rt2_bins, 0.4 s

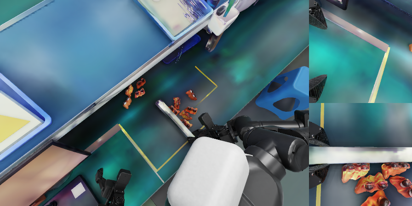R 149 -180 24, 36 26 -90, 1 -96 -27, 38. L 294 261 92, 56 -12 -82, -75 -48 -44, 92. Camera 214 40 1007, 22 -19 -96, -65 -76 0

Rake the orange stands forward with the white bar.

0 129 110 127 115 129 128 165 128 128 128 128 128 128 1
